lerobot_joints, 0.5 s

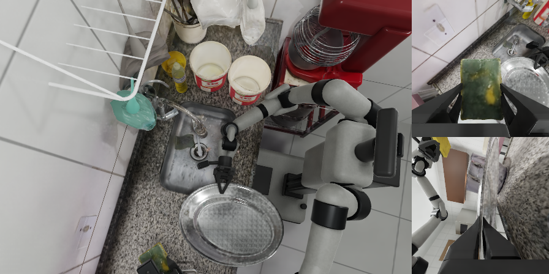R joints -19 16 -43 -96 98 50 -14, 364 189 152, -10 99 3, 20 5 -98, 4. L joints -37 73 6 -92 15 45 -88, 507 453 364, 47 -40 -79, -69 -72 -5, 64. Camera 401 246 1197, 7 -24 -97, -97 -22 -1
{"right_j1.pos": -19.4, "right_j2.pos": 16.4, "right_j3.pos": -43.0, "right_j4.pos": -96.1, "right_j5.pos": 98.0, "right_j6.pos": 49.9, "right_j7.pos": -13.9, "right_grip.pos": 4, "left_j1.pos": -36.9, "left_j2.pos": 72.6, "left_j3.pos": 6.4, "left_j4.pos": -92.0, "left_j5.pos": 14.9, "left_j6.pos": 45.5, "left_j7.pos": -87.9, "left_grip.pos": 71}

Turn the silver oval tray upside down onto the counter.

{"right_j1.pos": -15.6, "right_j2.pos": 8.1, "right_j3.pos": -34.0, "right_j4.pos": -78.7, "right_j5.pos": 99.5, "right_j6.pos": 41.9, "right_j7.pos": -21.0, "right_grip.pos": 0, "left_j1.pos": -36.9, "left_j2.pos": 72.6, "left_j3.pos": 6.4, "left_j4.pos": -92.0, "left_j5.pos": 14.9, "left_j6.pos": 45.5, "left_j7.pos": -87.9, "left_grip.pos": 67}
